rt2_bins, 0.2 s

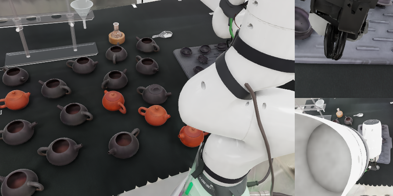R 330 -280 97, 2 -1 -100, 99 -15 2, 50, tips -14 -75 261, -15 -1 267, -38 -48 187, -55 -49 184, -73 -50 175. Camera -247 307 724, 66 -27 -70, -35 -94 4

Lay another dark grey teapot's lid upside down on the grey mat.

0 128 118 110 128 129 128 162 128 128 128 128 128 128 128 128 128 128 128 128 128 128 128
